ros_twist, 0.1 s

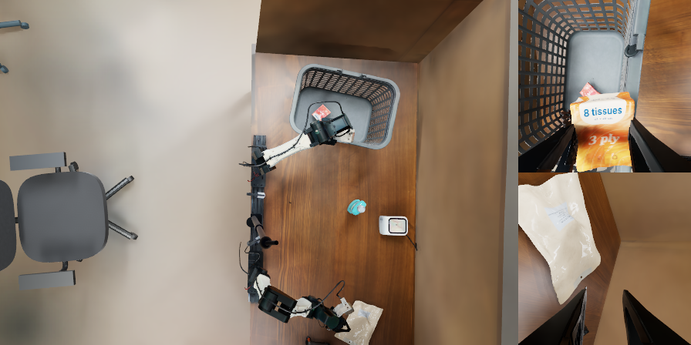R 411 -463 133, 76 -50 -42, 27 -34 90, 36. L 287 397 326, 38 16 -91, -8 -98 -20, 50. Camera -56 186 2009, 3 2 -100, 100 3 3

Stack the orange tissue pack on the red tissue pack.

right_twist: {linear: {x: 0.000, y: 0.000, z: 0.000}, angular: {x: 0.00, y: 0.00, z: 0.00}}
right_gripper: {position: 0.036}
left_twist: {linear: {x: 0.017, y: 0.111, z: -0.086}, angular: {x: -0.18, y: 0.06, z: 0.58}}
left_gripper: {position: 0.042}
